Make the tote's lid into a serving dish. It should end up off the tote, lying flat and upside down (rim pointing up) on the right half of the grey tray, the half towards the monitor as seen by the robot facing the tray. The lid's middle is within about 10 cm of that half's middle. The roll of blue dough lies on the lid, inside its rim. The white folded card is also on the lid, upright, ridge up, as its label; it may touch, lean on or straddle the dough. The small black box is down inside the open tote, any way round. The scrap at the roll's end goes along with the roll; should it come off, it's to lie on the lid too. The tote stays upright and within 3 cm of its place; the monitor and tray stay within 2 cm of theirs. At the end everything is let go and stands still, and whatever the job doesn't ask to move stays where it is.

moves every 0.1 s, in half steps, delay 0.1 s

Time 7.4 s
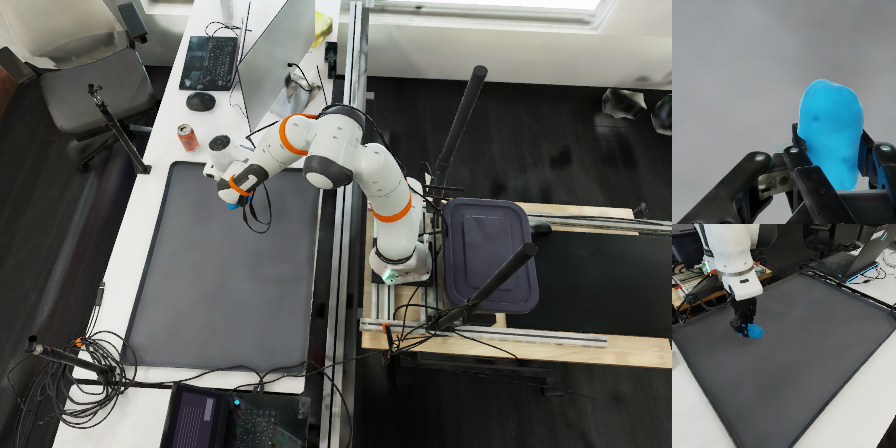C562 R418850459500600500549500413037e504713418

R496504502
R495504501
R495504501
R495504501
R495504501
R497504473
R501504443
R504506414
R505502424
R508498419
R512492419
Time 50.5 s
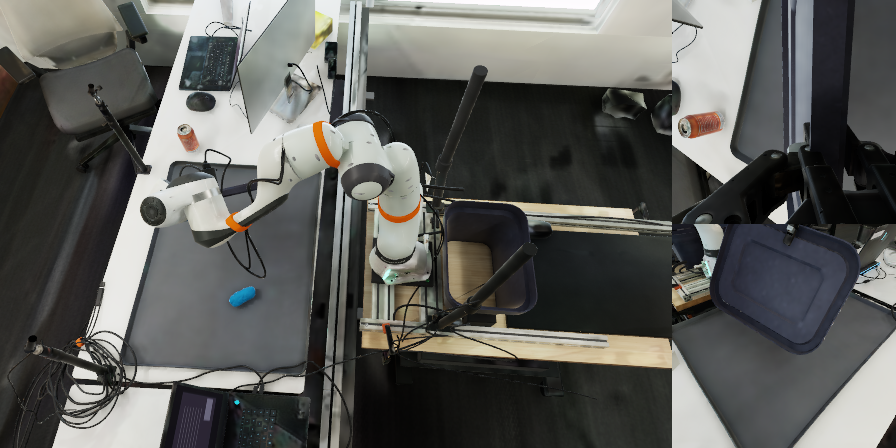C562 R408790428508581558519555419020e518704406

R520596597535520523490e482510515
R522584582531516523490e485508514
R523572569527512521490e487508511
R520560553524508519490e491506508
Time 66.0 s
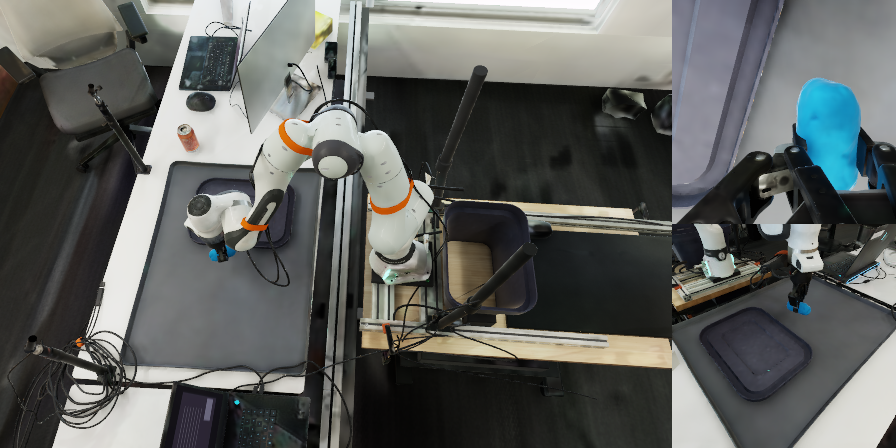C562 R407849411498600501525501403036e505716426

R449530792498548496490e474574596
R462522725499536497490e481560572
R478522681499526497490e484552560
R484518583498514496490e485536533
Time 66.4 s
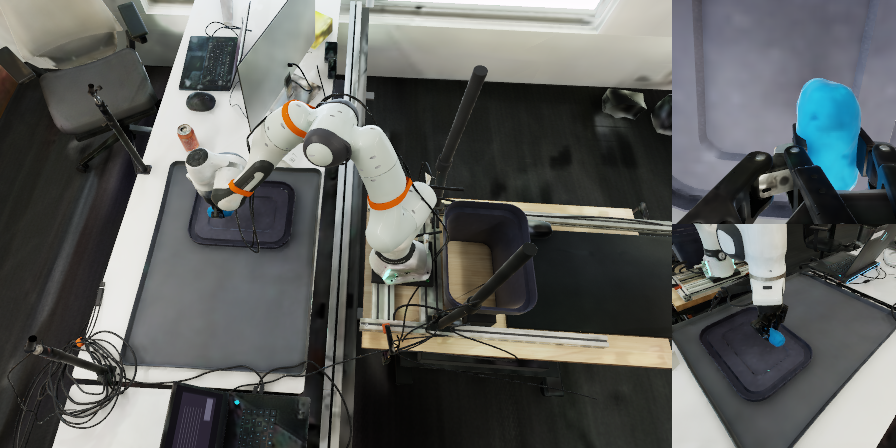C562 R402852452499600501502501400036e503723438

R483512525498506496490
R484506495
R487502490
R491502492
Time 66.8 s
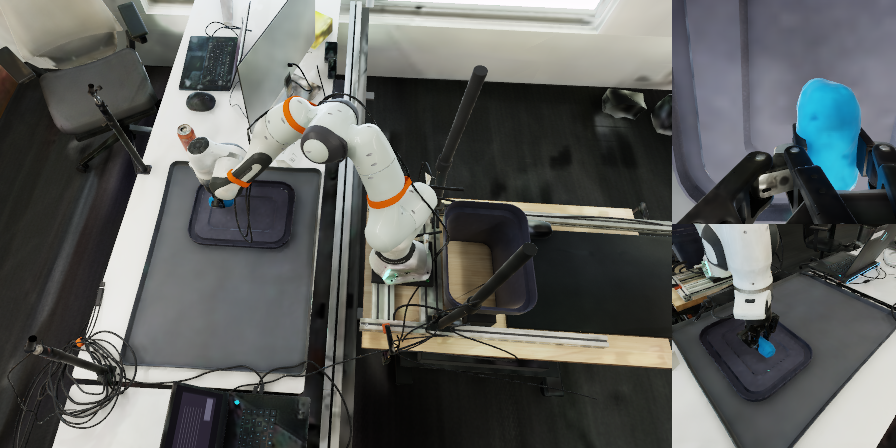C562 R401854459500600500498500400036e502726442

R491502495
R493504496
R494504499
R497504501
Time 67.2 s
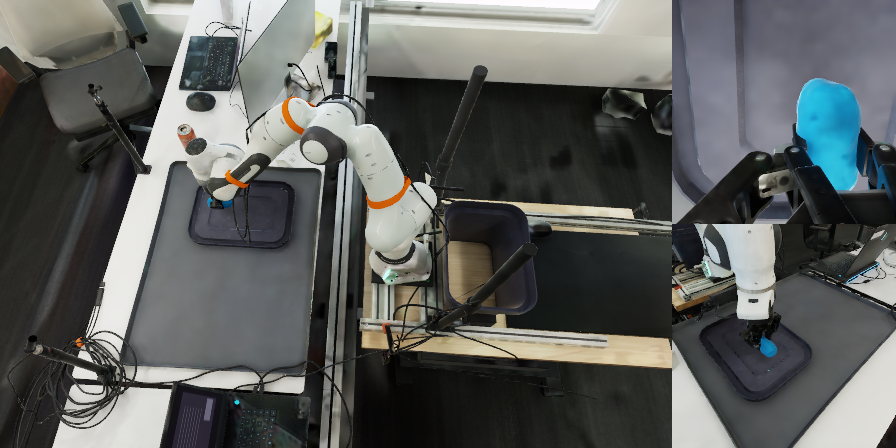C562 R400853458501600500499500400036e502727442

hold
hold
hold
hold
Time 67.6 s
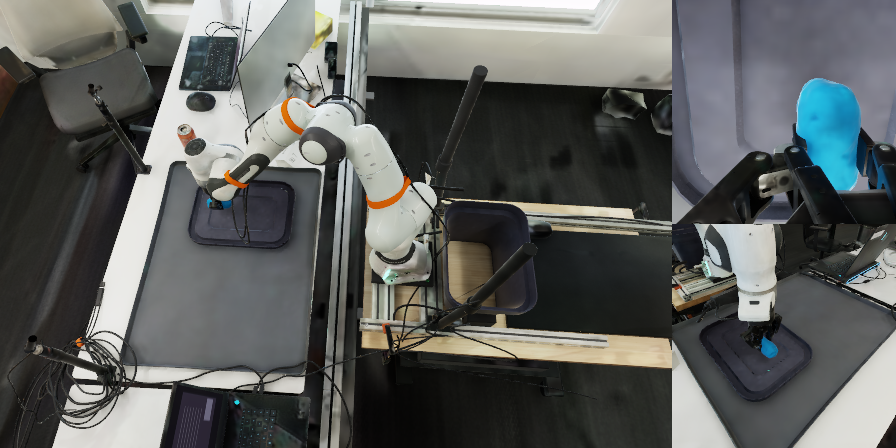C562 R400854458501600499498499400036e501728442

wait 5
R502528501
R500558500
R501572498
R494570499
R488556500501500505490
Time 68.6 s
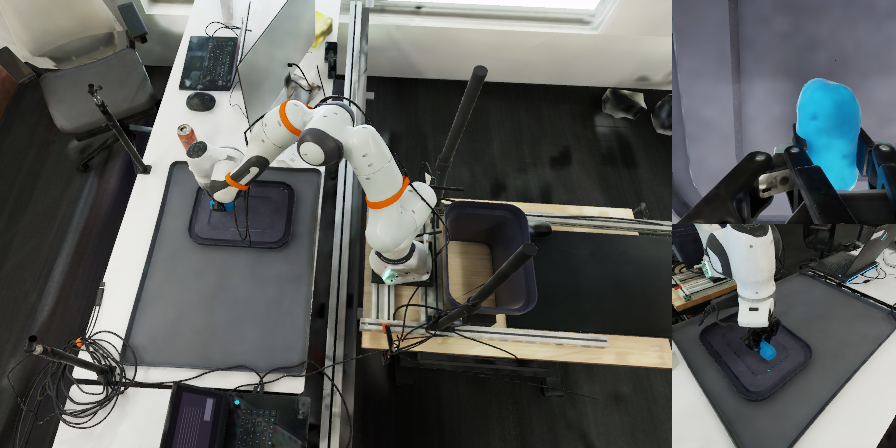C562 R402861458503600499498499400036e499730443

R484534504503498506529
R483516506503498506529
R483506506505498507529
R485504505505498507522
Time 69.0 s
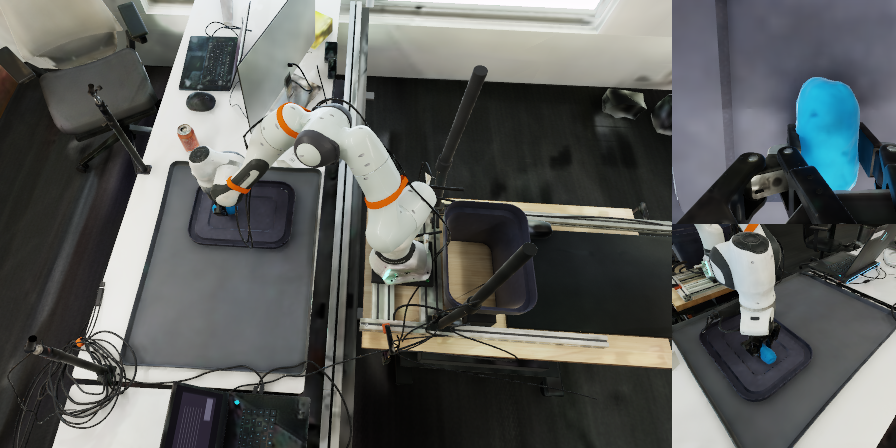C562 R402864458503600498497498400048e498732443

R488506505504498505513
R491508504504498505500
R495508501
R496508500
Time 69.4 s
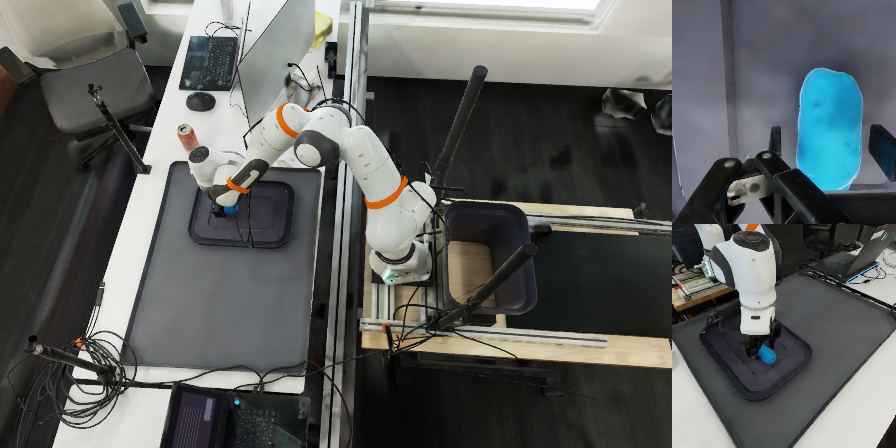C562 R400864459501600500498500400066e498733443

R500508500
R503506499
hold
hold
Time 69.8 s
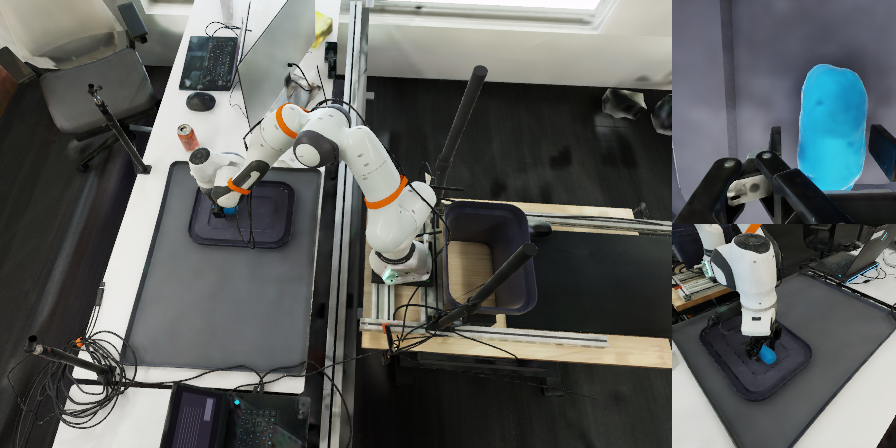C562 R400865459500600500498500400066e497733444

hold
R501462498
R501428498
R503394499
R507368495
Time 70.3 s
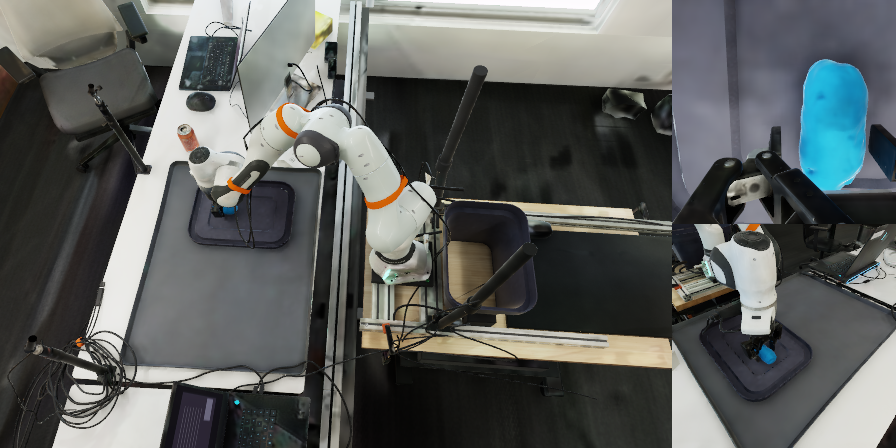C562 R398863459499600501498501400066e498732443

R516392493496500495500
R524428491494500494500
R527464490494498494500
R528488488492498493500
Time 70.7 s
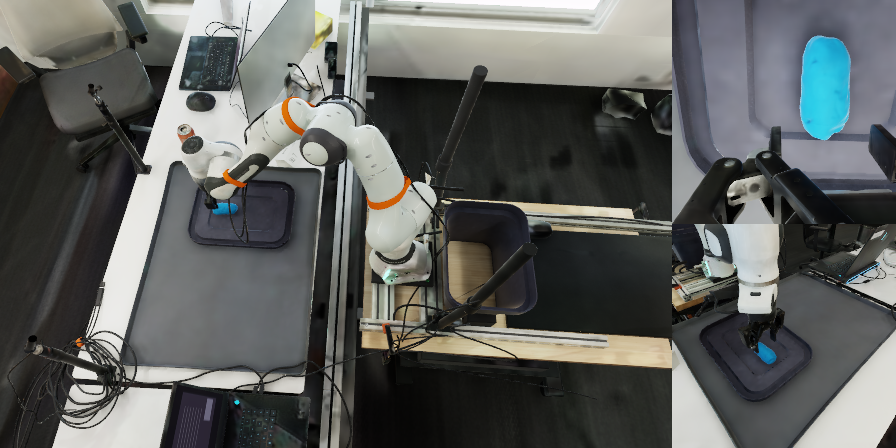C562 R396849460498600503497503400066e501726440

R525494489492498493500
R522492490491498495500
R516488493493498496500
R512488495
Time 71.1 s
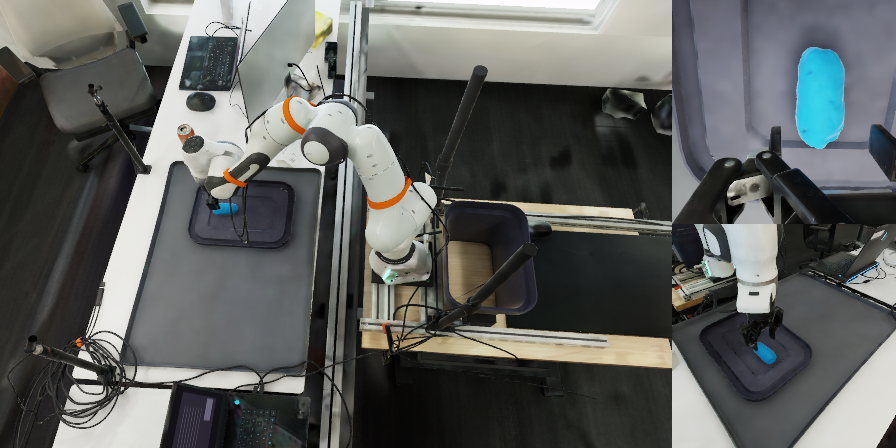C562 R399849459500600501497501400066e502725440

R508490498
R504494498
R501498498
hold
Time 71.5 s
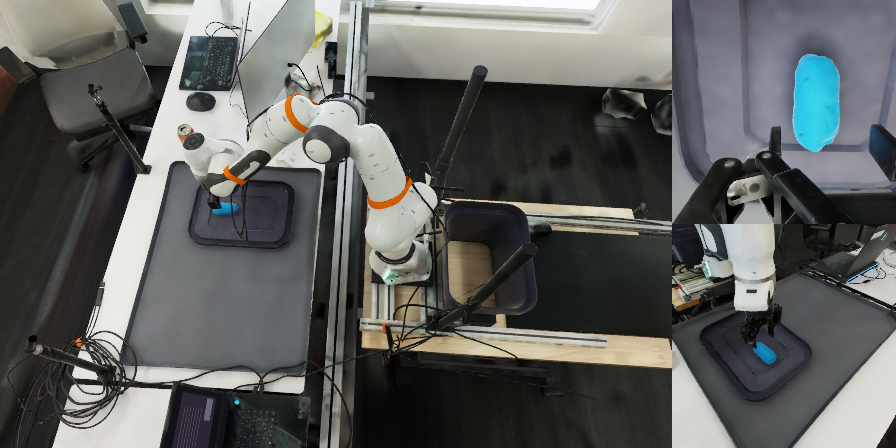C562 R400847459500600500498500400066e503724441

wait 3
R508506518504504500500e502500501
R537518563514512496500e507496504
R582532629528524491500e517490507
R633542693544536488500e528482512
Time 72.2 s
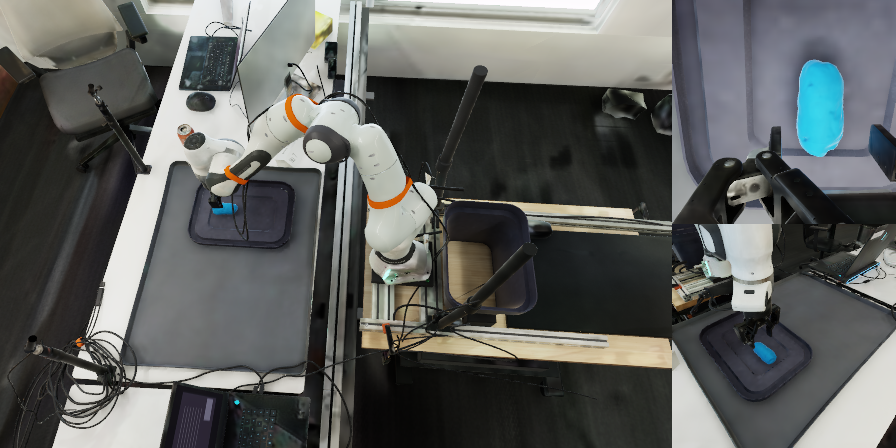C562 R404849464503600503495503400066e505724441

R677542732555544488500e539476513
R635528671542534495500e532480509
R650518661543534497500e535476507
R659510648542534499500e538472501
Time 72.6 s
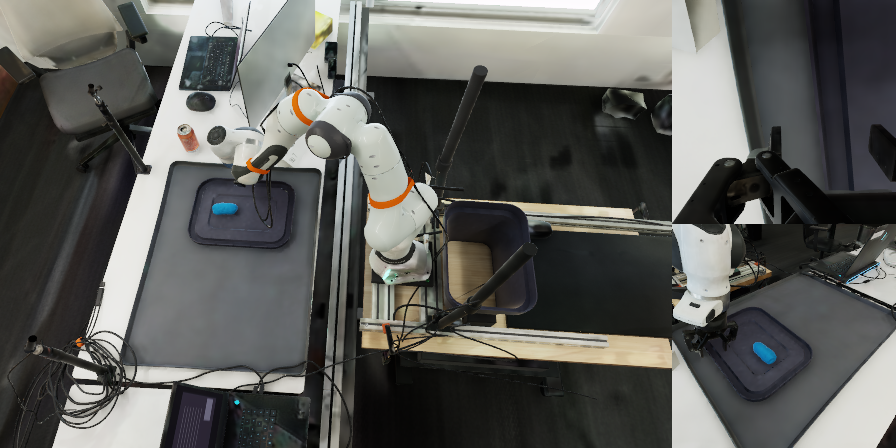C562 R426855493513597522479524405066e508722444

R675504648545536498500e539470500
R668502625538532501500e539472500
R623500583528522504500e532478497
R563498539518512506500e519484495
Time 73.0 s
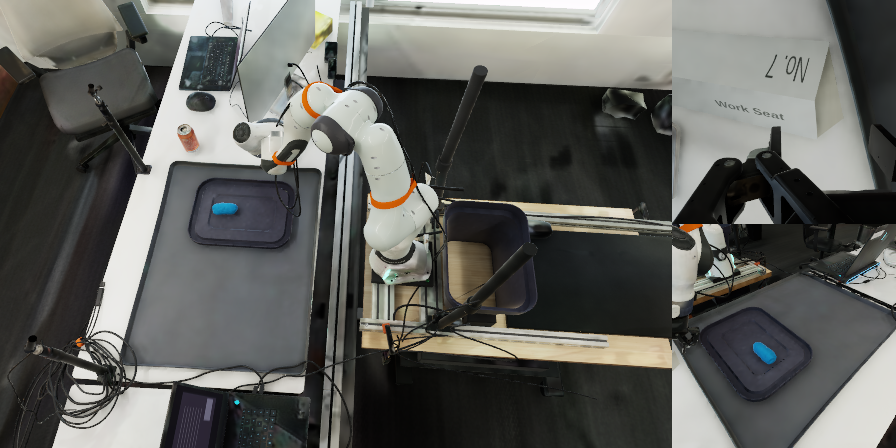C562 R455856517523589538464544418066e514719445

R517496507510504506500
R490496494508500507500
R482498494506498506500
R482500494506498506500
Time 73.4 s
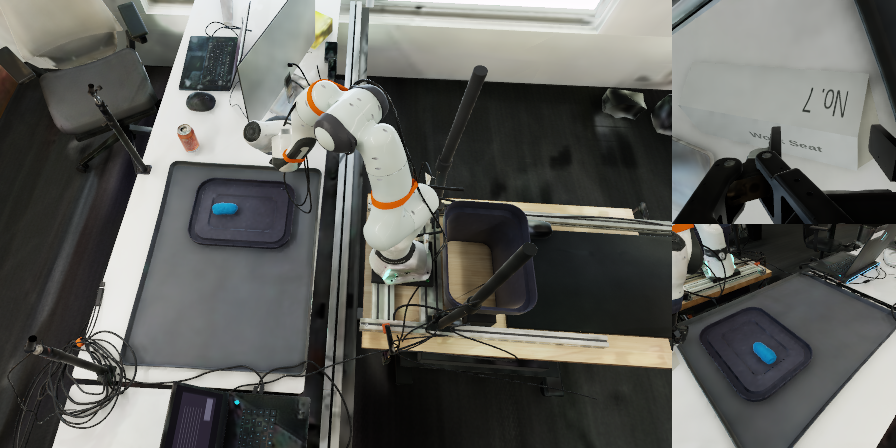C562 R459856518524589540461546420066e516717445

R481500496506496506500
R486502496504498505500
R492502498
hold
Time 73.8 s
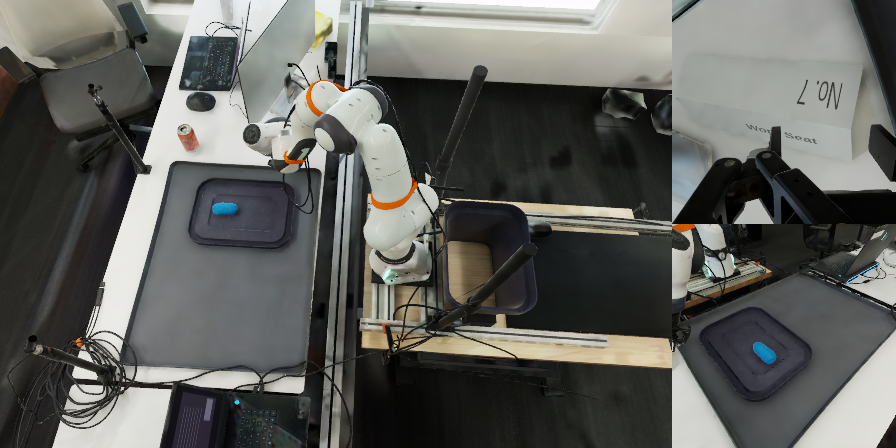C562 R457856518522588542461547421066e515717444

hold
R501500505
R502500504
hold
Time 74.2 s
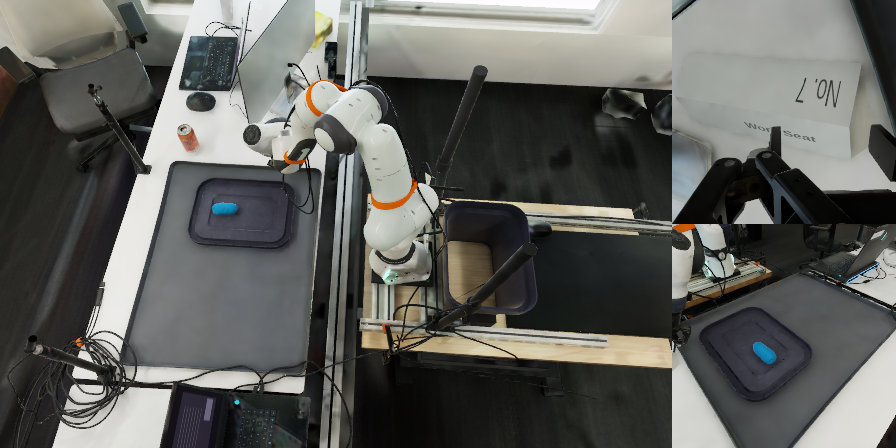C562 R457856518521588542461547421066e515717444

hold
hold
hold
R497516501505500499482
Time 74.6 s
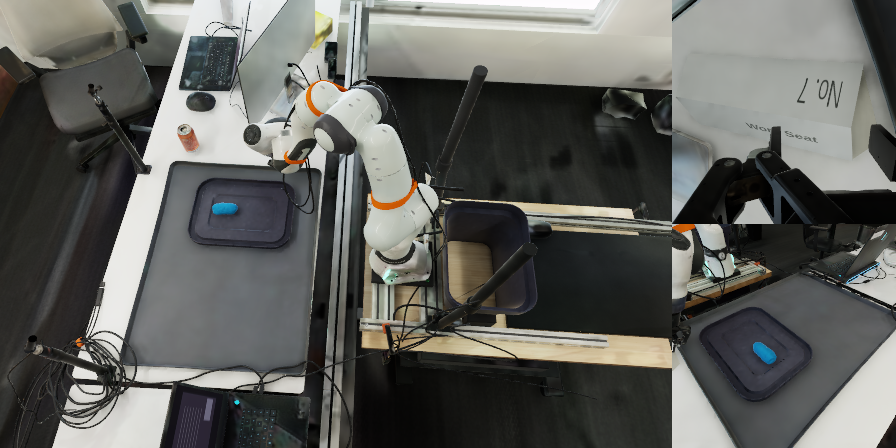C562 R457856518521588542461547421066e515717444

R497528501510500494482
R496538500513502494485
R494538499508502493495
R499538506505502496500
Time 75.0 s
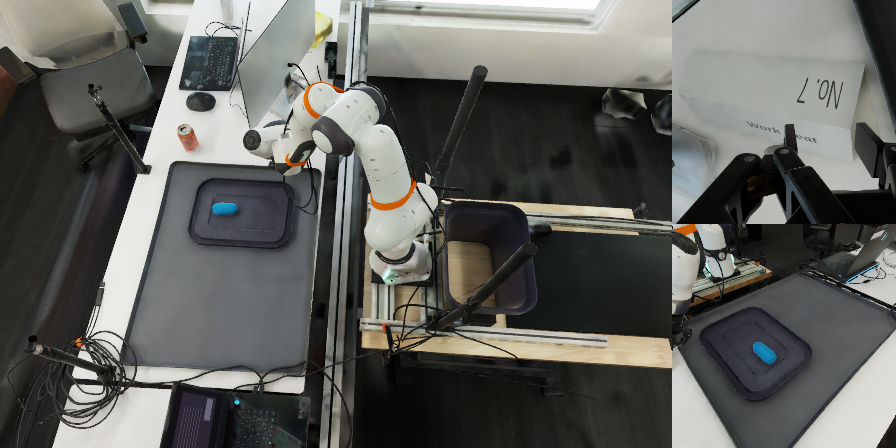C562 R457858517522586546462551423047e514718444

R503532515
R503528523
R499526522
R494526522
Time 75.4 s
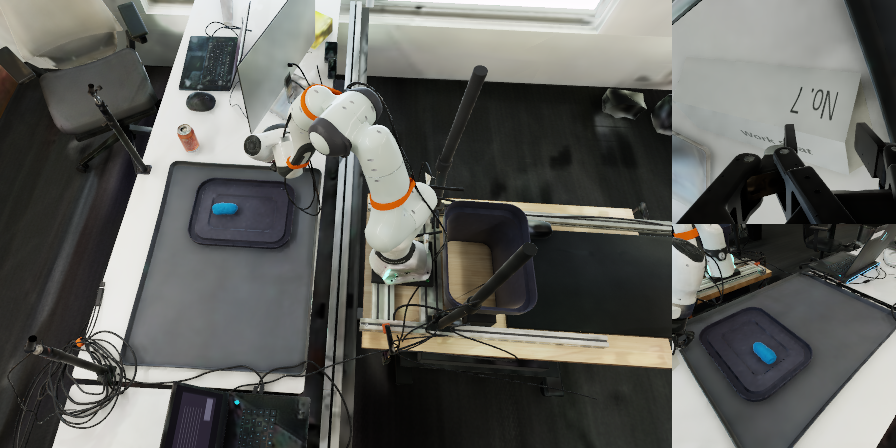C562 R459860517523585547462553424047e512719444

R492526521
R492528521
R492528521
R492526518
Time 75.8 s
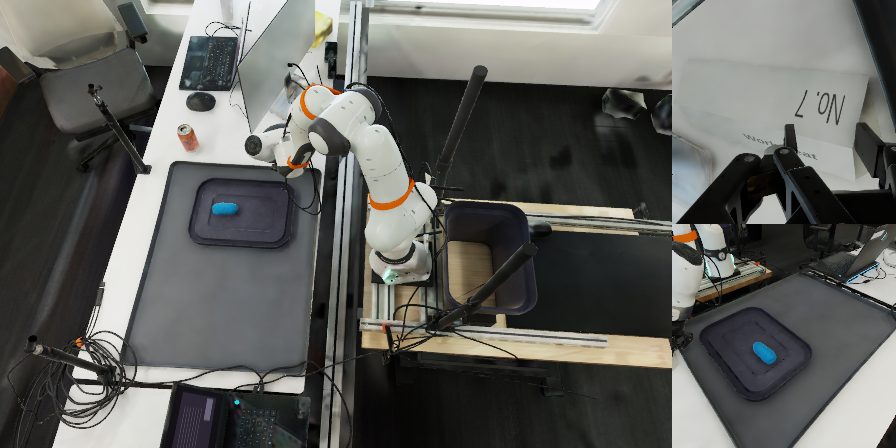C562 R459862519524585548462553424047e511720445

R491522516
R489520515
R489518512
R489518512
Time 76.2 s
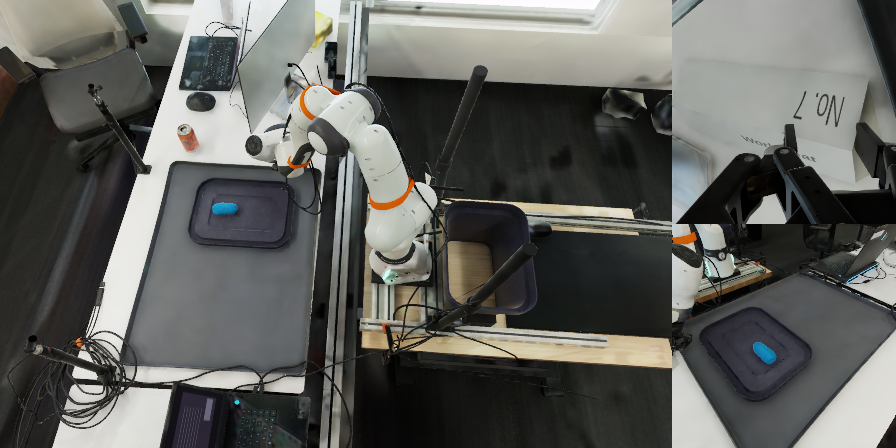C562 R460862520524585548462553424047e511721446

R489518512
R491518511
R493514508
R497508505
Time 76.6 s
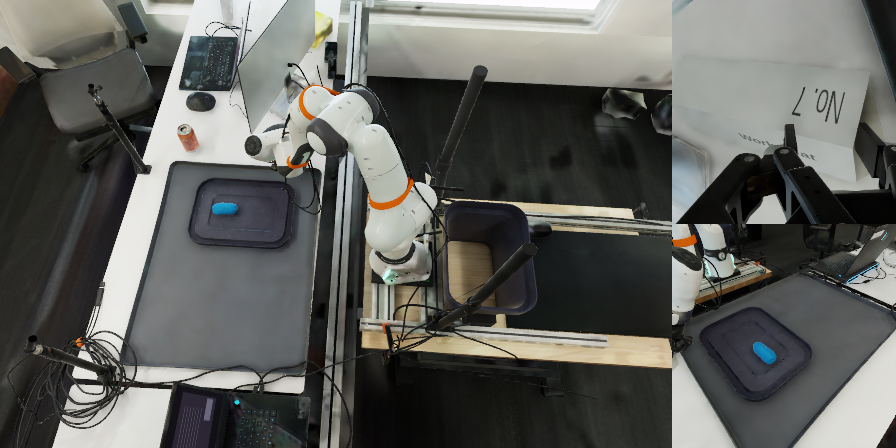C562 R458865521524585548462553424047e510723447

hold
hold
R501494498
R502496497
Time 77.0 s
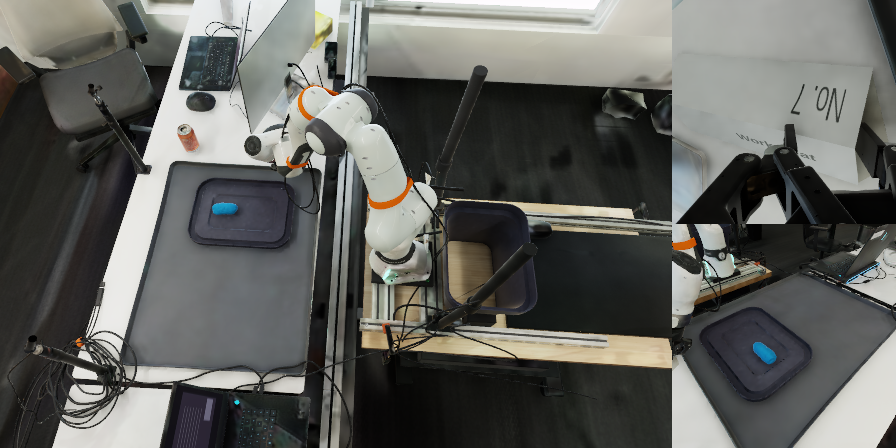C562 R458865522524585548462553424047e510724447

R500496496
R501496494
R501496494
R502496497
R504496498
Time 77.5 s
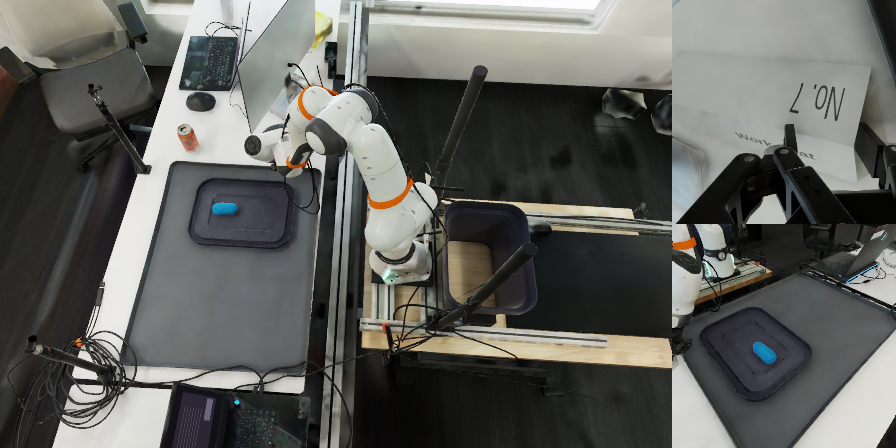C562 R458865521524585547462553424047e510724448

R504496498
R504496498
R504496498499500497460
R504496498499500497460
R504496498499500497460
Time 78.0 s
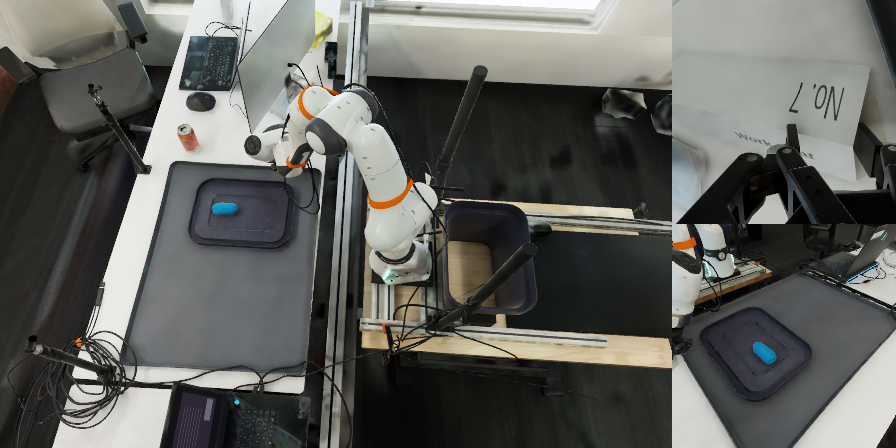C562 R457865522523585548462553424038e510724448

R506500494499500497462
R508506493499500497465
R507506495499500497466
R507506495499502497467
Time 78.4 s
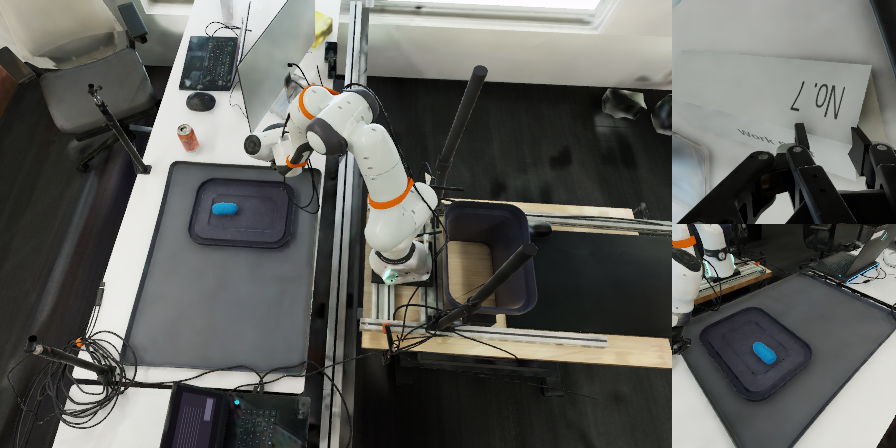C562 R457864521523585548462553424033e510723447

R506506497498502499468
R504506498
R503504499
R503504499
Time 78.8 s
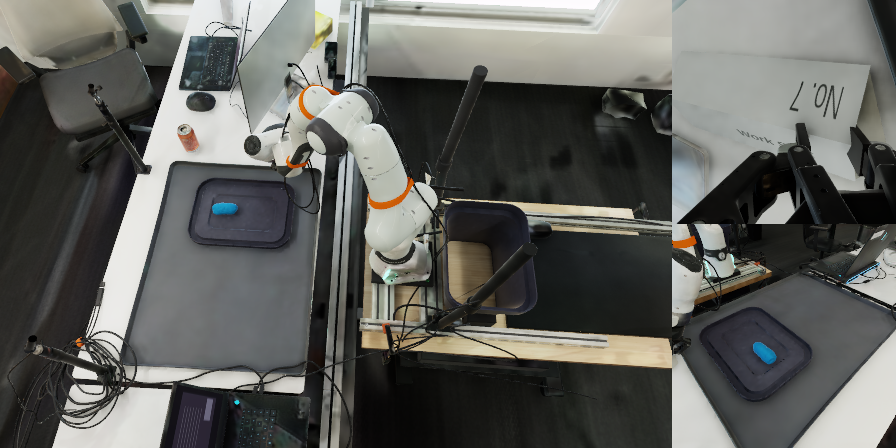C562 R458864521524584548462554424032e510723447

R503504499
R503492502505502496490
R504478505513502494490
R502458504519500490490
R494440503527500490490
R487414499532498489490
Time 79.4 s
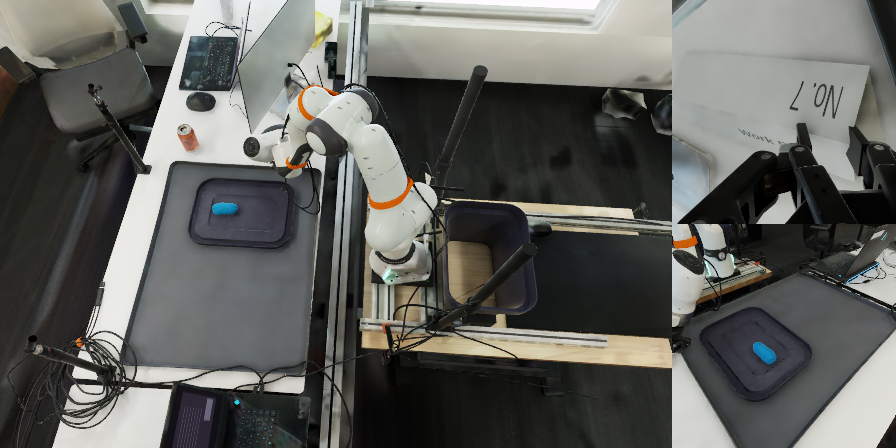C562 R460863521528582550464557426030e510723446

R483396497538498487472
R482384494539498488475
R482378494539498488479
R484402500532498493481
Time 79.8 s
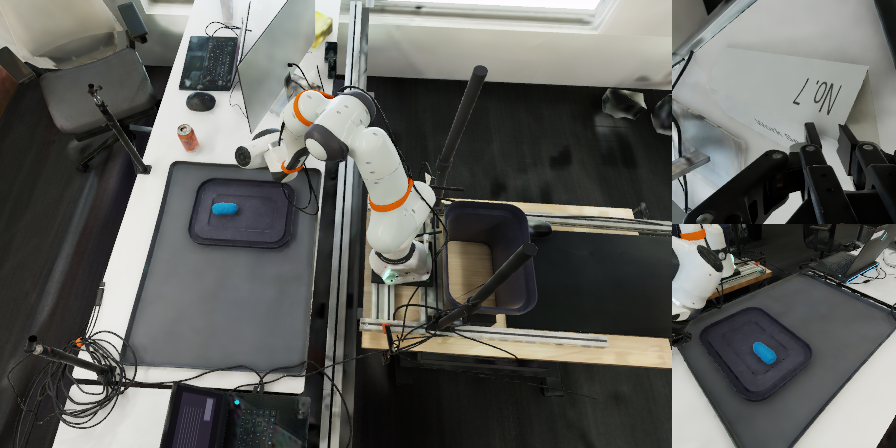C562 R459853519534573560469569434018e509720440

R487430506523498497483
R490454513515498502484
R493468517512498503485
R492472518512496503490
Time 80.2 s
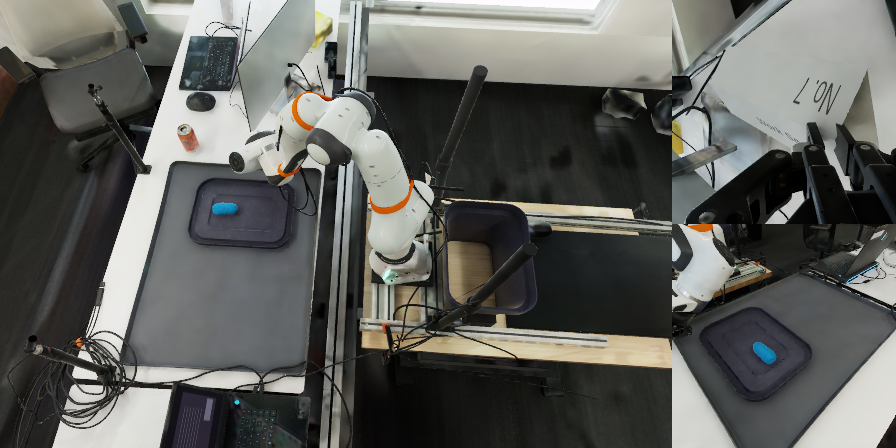C562 R459846517537567564472574439016e509717436

R487474515511496504490
R488476509510496503490
R489482503505498503490
R493490500
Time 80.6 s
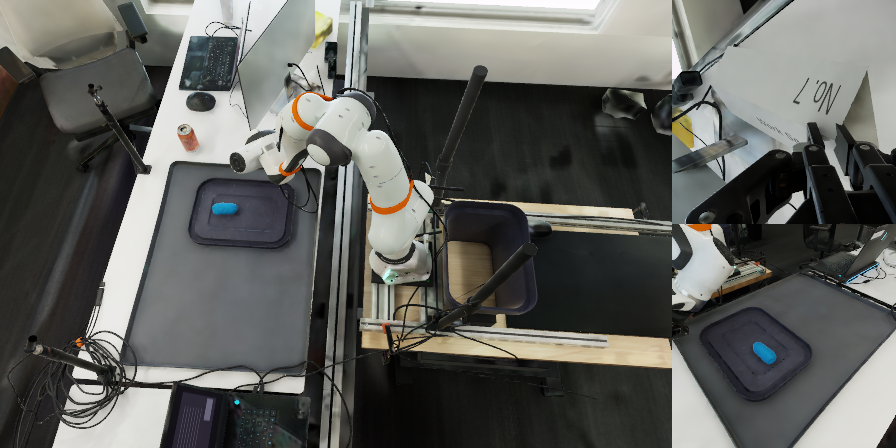C562 R458844519535565568471576442015e509716436

R498496499
hold
R502504501
R502504501
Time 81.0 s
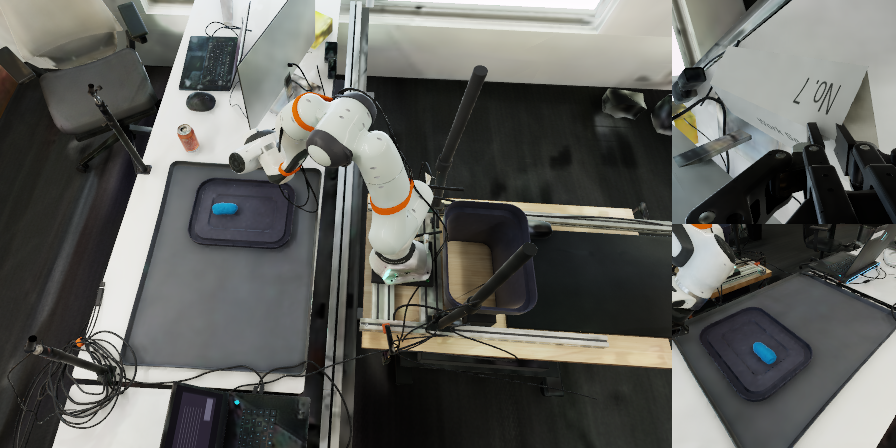C562 R457842519535564568471577443015e509716435

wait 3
R484506479500496500490e494502494
R448512419500488500490e482500471
R406520332501476498490e469498438
R374526239503464499490e459494402
